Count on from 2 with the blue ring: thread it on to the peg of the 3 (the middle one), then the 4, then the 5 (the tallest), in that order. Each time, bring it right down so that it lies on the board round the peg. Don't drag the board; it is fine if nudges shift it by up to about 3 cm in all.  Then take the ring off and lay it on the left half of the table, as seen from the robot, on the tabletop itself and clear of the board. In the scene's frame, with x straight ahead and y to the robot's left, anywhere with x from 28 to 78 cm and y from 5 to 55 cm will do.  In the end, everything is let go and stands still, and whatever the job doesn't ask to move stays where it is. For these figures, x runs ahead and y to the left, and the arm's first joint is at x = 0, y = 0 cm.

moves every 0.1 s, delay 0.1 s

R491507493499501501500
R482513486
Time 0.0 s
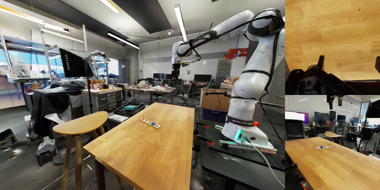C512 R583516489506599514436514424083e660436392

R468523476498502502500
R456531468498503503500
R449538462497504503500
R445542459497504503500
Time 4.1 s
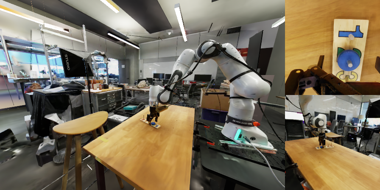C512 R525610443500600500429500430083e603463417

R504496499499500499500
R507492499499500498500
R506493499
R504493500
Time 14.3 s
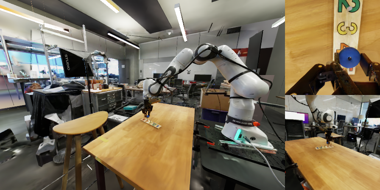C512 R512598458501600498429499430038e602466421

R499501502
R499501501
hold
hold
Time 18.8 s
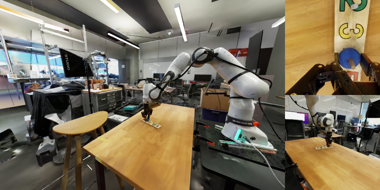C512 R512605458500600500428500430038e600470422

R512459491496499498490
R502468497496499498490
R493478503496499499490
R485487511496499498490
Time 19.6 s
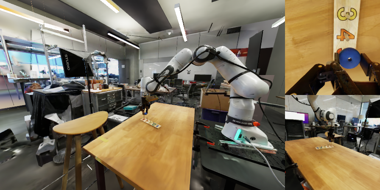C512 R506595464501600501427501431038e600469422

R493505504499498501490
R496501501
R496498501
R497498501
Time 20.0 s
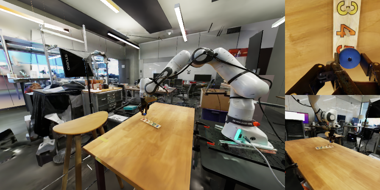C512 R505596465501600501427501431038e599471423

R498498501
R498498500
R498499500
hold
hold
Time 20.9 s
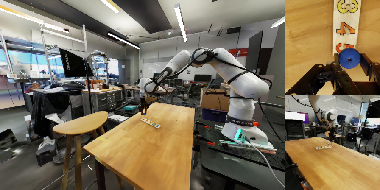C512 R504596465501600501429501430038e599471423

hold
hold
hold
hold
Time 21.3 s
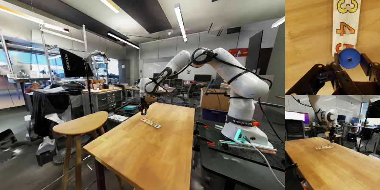C512 R504596465500600500429500430038e599472423

hold
hold
R501499500
R502500501
R502500501
R502500501
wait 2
R501502499
R500505500
R499508501
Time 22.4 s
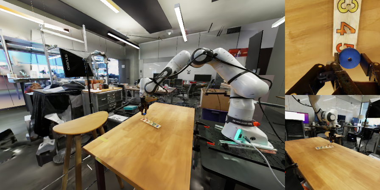C512 R504596465500600500429500430038e599472424

R498510501500500501490
R497508502
R496508502
R495508502
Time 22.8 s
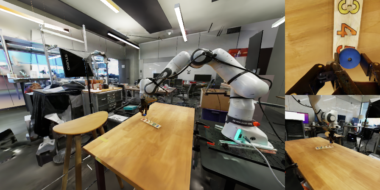C512 R505599465501600499429500430038e598473424

R495509502
R495511502
R495511502
R495512503
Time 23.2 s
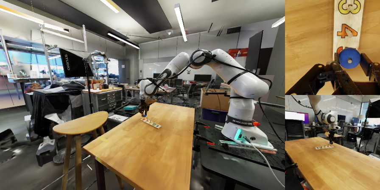C512 R505601465501600499429500430038e598474425

R495512503
R495511503
R495511503
R495511503
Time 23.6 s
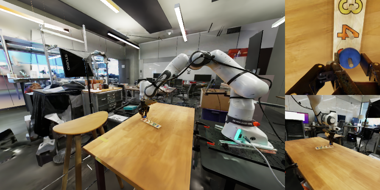C512 R505604465501600498429500430038e597476425

R495511503
R495511504
R495511504
R495511504502500502490
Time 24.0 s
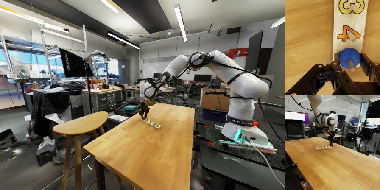C512 R505607465501600498429500430038e596477426

R495511504502500502490
R496511504502500502490
R496511504
R496511504
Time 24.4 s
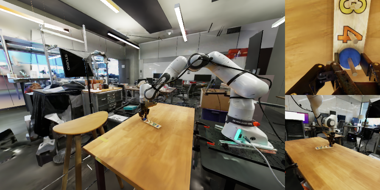C512 R505609465501600498428499430038e595479426

R496514504
R496517504
R500500500500500500490
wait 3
R500500500500500500514
R500501500500500500508
R500501500500500500508
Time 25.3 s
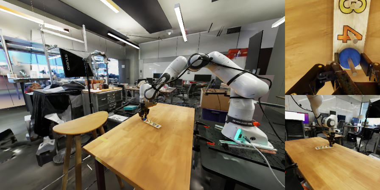C512 R505609465501600498428499430042e595479426

hold
R500500500500500500460
R500500500500500500460
R500499501500500500460
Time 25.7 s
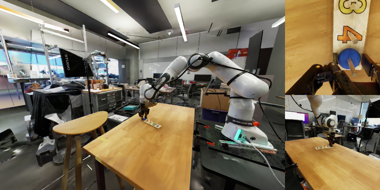C512 R505610465501600498428499430038e595479426

R500499500500500500462
R505487497499500499462
R510475494498500499462
R510465494
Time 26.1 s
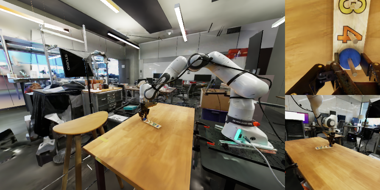C512 R505609464501600497428499430038e596478426

R509457495
R510454495
R511455495
R504461490501500499490
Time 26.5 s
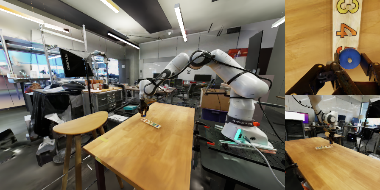C512 R504598464501600496428498430038e598474424

R497467487502502499490
R486479475503502499490
R476488466504502499490
R467502455504502499490
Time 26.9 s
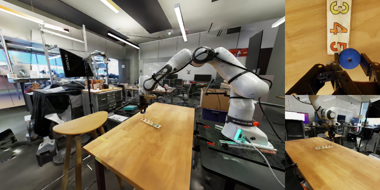C512 R500590459500600497429498430038e598471421

R461513449504502498490
R461529457505502500490
R462541468506503502490
R471546485506503502490
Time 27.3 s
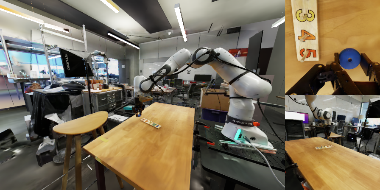C512 R490594442500600497430498429038e593475416

R478547497506503502490
R485539506506503501490
R489531510506503501490
R491521510506502502490
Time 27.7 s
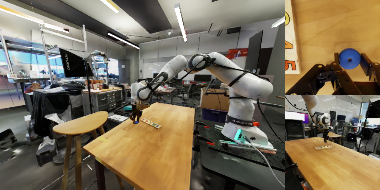C512 R486607439500600498429498430038e588484415

R492514509506502502490
R493509507506502502490
R494507507505502501490
R497504505504501500490
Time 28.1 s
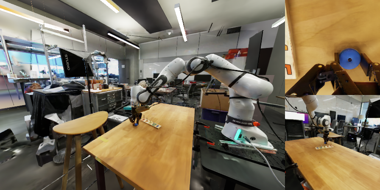C512 R485611440500600498429498430038e586487416

R500503503502501499490
R500502503
R500501503
R500500503
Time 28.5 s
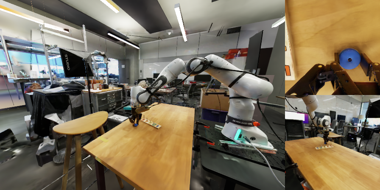C512 R485612440500600498429498430038e586488416

R500500503
R500500503
R500500503
R500500502
R500501501
hold
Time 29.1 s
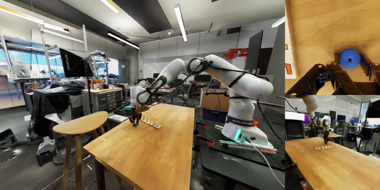C512 R485612441500600500429500430038e586488416

hold
hold
hold
hold
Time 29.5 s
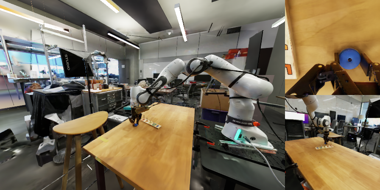C512 R485612441500600500428500430038e586488416

hold
R500499500500500500532
R500499500500500500532
R501496500500500500532
R501493500500500500525
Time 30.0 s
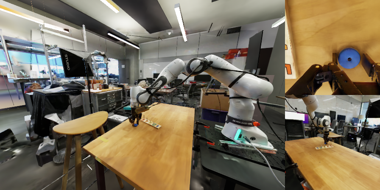C512 R485612441500600500428500430052e586488416

R504478498499500499517
R507464497498500498508
R507450497
R507441497
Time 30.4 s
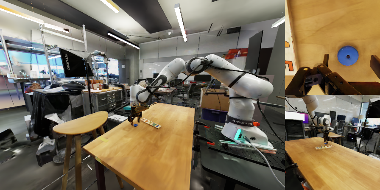C512 R485606441502600500428501430070e587485415

R507444497498499500500
R508452497
R507469498498500501500
R506483499499500501500
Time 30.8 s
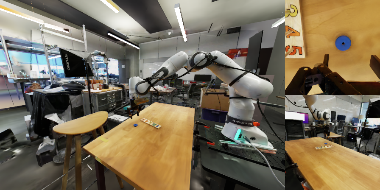C512 R483591441501600501429501430069e590479414

R507493498
R508498498
R508499498
R508498498
R508498498
R508498498
R507498498
